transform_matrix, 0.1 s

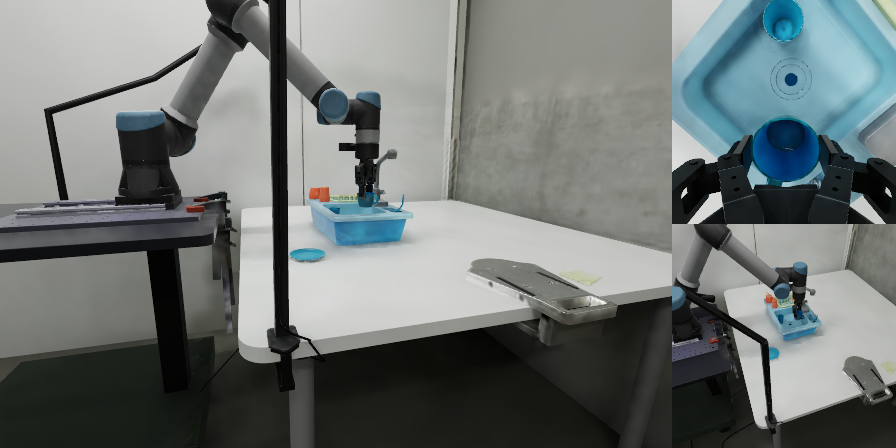R 636 -58 155, 0 0 -100, 68 74 0, 54. Camera 254 -1027 290, 27 94 -23, 96 -28 1
matrix: -0.736 0.677 -0.001 0.636 0.677 0.736 -0.002 -0.058 -0.001 -0.003 -1.000 0.155; gripper: 0.054

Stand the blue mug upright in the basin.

matrix: -0.735 0.678 -0.003 0.635 0.678 0.735 -0.002 -0.061 0.001 -0.003 -1.000 0.133; gripper: 0.015
